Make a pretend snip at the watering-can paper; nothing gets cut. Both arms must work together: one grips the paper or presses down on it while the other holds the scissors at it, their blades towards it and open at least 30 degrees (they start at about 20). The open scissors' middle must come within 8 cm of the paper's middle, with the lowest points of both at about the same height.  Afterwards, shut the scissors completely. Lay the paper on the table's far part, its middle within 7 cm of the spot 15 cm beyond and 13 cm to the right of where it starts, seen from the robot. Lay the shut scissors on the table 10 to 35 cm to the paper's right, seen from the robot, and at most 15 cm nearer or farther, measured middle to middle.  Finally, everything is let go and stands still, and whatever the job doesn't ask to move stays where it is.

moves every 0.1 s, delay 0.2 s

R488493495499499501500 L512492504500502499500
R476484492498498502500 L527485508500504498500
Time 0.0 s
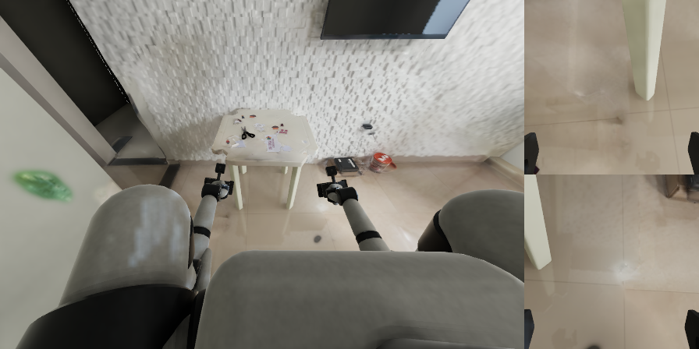C547 R588662380514567573597477502089e577606264 L448661382490568572598518497089e457605267

R470483490498498503500 L532480510500504498500
R467483486497498504500 L541475514500506497500
R462481483496498504500 L545472515500506497500
R461479486497497504500e482508491 L543472515501506497500
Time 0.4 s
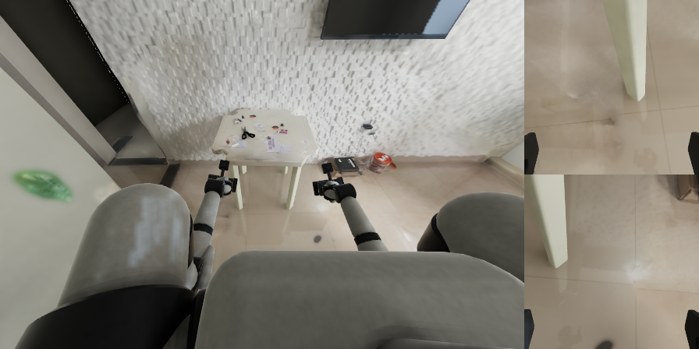C547 R579655377510569572598480505089e576607261 L454656384493570571598516493089e458605269

R467482488498498504500e480507493 L538475513501505497500
R471486489498499504500 L532480510500504498500
R470486488497498504500 L533480510500505498500
R471483489497498503500 L536477511500505497500
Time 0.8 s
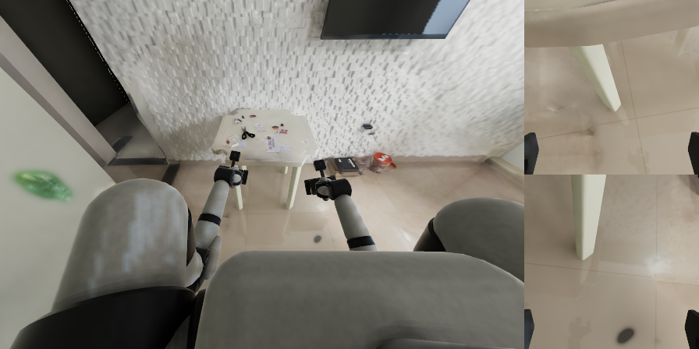C547 R565647371504572569598485509089e571609258 L468647389500570571598513487089e461603273

R471483491498499503500 L534477511501505497500e515496512
R470483490498499503500e480503499 L535477511501505497500e516496512
R470483489498498503500e479503499 L537479510500505497500
R471484490498498504500 L536479510500505497500
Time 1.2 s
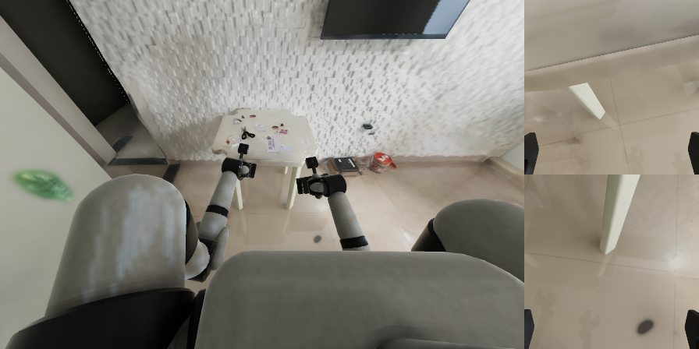C547 R554640367500575566599489513089e566610258 L479640392505571571598511482089e464601278

R467481488497498504500 L540476512500506497500
R461476486497498504500 L544476511499507497500
R467478490498498504500 L540478510499506498500
R482487494 L529483507500504498500
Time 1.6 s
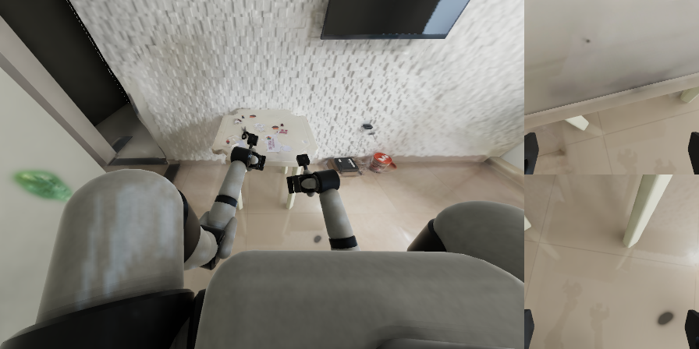C547 R540633362493577563598495517089e559611258 L491631397512570570597507476089e469598284

R490493496499500501500 L519492503499503499500
R489494496 L516496501499503499500
R491494497e487499500 L515497501
R493495497499500501500e487499500 L515495502
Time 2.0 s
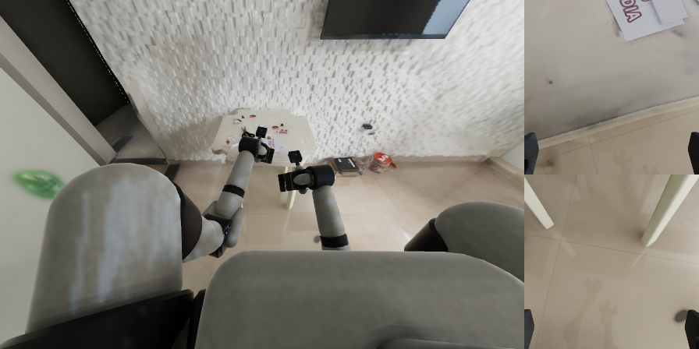C547 R532628359489578562598499519089e554610259 L500625400516570569596506472089e473594288

R492496497 L514496501
R493495499 L513497500499503499500
R493496498 L512497500
R495497498499500500500 L512497500
